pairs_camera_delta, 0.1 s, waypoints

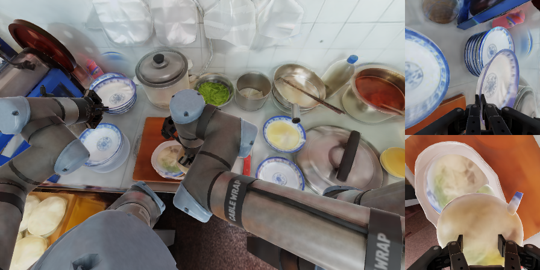R -21 78 660, 4 46 89, 59 -73 35, 55. L -360 -97 674, 10 -19 98, 8 -98 -20, 6. Camera 744, -4 -45 -89

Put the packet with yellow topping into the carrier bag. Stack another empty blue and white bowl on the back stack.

R: position x=-27 y=-4 z=+4 rotation rx=+0.0 ry=+0.4 rz=+0.6 grip=-41 | L: position x=-14 y=-29 z=+15 rotation rx=-0.2 ry=-3.2 rz=-6.2 grip=-5
